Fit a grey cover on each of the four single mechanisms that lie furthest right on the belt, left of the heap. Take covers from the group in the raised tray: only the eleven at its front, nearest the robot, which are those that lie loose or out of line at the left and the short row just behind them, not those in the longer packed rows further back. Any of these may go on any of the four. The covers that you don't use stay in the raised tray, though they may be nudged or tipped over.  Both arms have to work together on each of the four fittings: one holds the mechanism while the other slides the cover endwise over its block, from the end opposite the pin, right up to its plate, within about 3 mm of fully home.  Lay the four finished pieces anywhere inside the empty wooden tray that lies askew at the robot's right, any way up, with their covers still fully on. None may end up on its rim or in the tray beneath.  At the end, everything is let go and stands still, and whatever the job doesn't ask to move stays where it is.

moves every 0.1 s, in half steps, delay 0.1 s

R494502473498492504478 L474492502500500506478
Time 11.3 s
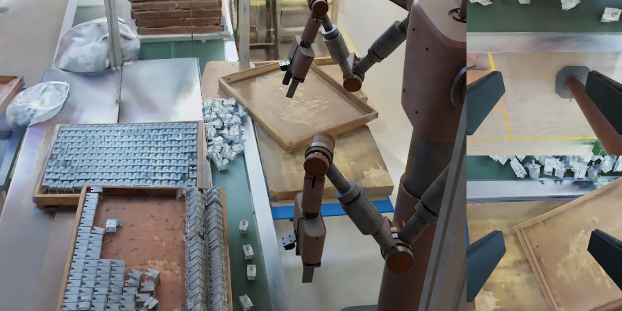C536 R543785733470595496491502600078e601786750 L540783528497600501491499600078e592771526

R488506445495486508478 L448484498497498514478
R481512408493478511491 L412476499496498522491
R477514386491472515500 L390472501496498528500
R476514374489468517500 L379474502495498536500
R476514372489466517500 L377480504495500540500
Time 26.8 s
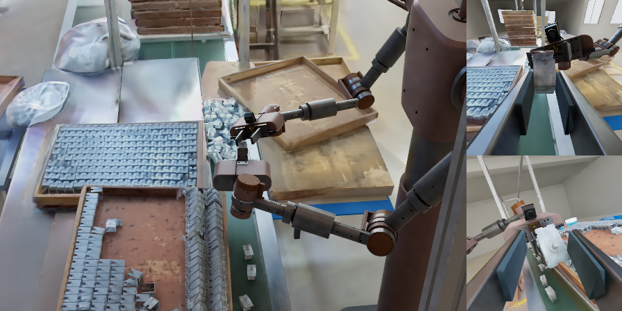C536 R506767634473477407406527520038e603788729 L506770625503516599600499497020e583763531

R498502504499476536500
R495510494497478532500
R491516483498482526500
R494522469499490514500
R495526461
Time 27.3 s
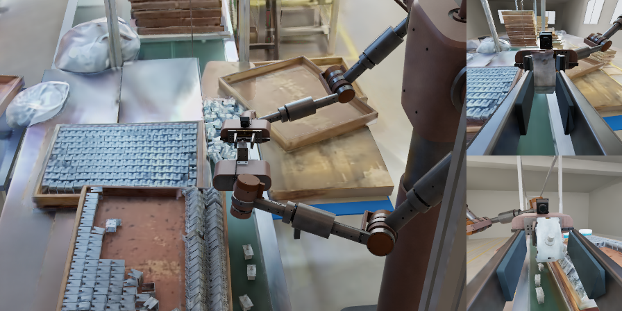C536 R505770631495472404400501505038e588781725 L506770625503516599600499497020e583763531

R499522468
R500512480
R499502492
hold
hold
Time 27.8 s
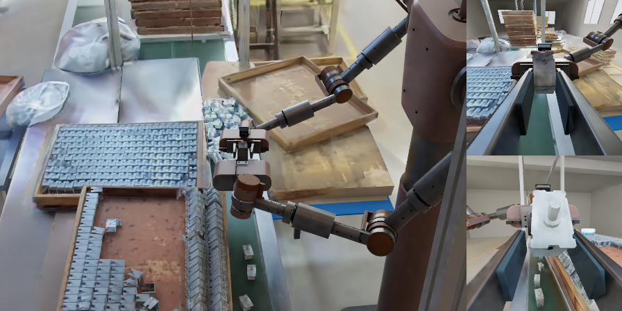C536 R505774626495472404400502504038e585778721 L506770625503516599600499497020e583763531

hold
R500500502498500500462
R500500502500500500462
R498500500500500500480
R498500500500500500480
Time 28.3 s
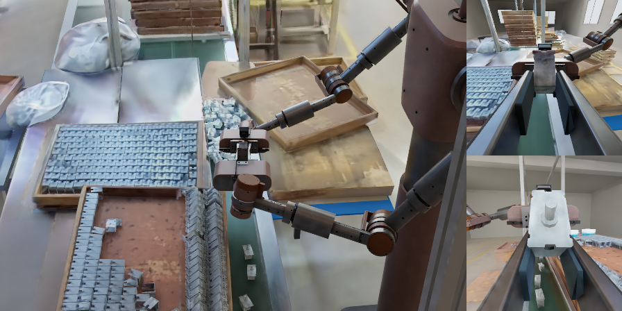C536 R506774627496471404400501504020e585778721 L506770625503516599600499497020e583763531

R500498500500500500480
L500500500498500500514
L500500500498500500512
L500500498
hold
R502508530 L498496472
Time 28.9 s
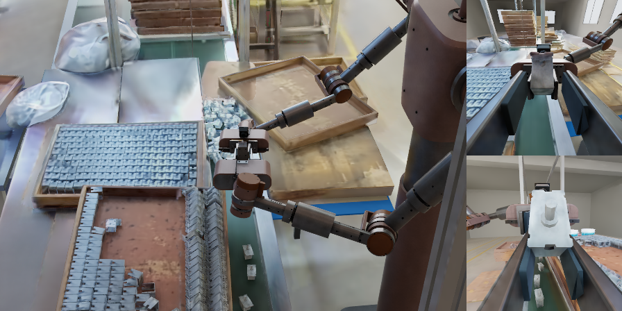C536 R505774626495472404400502504020e586779724 L506770625503516599600499497032e584763529

R505518559 L496492446500498500500
R519530590516500499490 L477502414494484498524
R531538607530498500490 L463510395489472493524
R542540618540498505490 L456520382487464493508
R546540620542498503490 L452522382485462493500
